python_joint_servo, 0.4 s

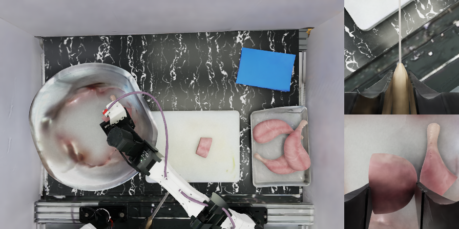R joints 52 145 129 -18 0 27, 409 235 84, 51 65 -57, 55 -75 -36, 54. L joints -111 64 42 -55 -49 -71, 27 92 104, 65 -41 -64, -54 -84 -1, 20. Camera 455 0 852, -2 1 -100, 0 -100 -1
right.servo_j([0.901, 2.539, 2.246, -0.308, 0.001, 0.466])
right.gripper.move(0.054)
left.servo_j([-1.936, 1.119, 0.728, -0.965, -0.851, -1.239])
left.gripper.move(0.020)

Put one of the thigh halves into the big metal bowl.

right.servo_j([0.910, 2.596, 2.244, -0.161, -0.020, 0.440])
right.gripper.move(0.014)
left.gripper.move(0.000)
